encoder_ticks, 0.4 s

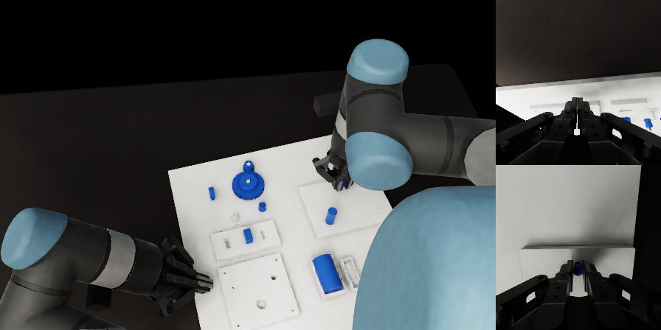R joints -187 -63 104 -130 -90 -21, 601 -192 47, -1 0 -100, 24 -97 0, 12. L joints -203 -65 139 -185 -127 -124, 417 61 33, 5 -67 -74, 100 7 0, 1. Camera 153 -10 755, 57 -1 -82, -2 -100 0
-84,1331,3227,568,1020,1805,12,-260,1307,3625,-62,605,639,1

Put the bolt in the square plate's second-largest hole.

-84,1302,3211,610,1020,1806,0,-260,1307,3625,-62,605,639,0
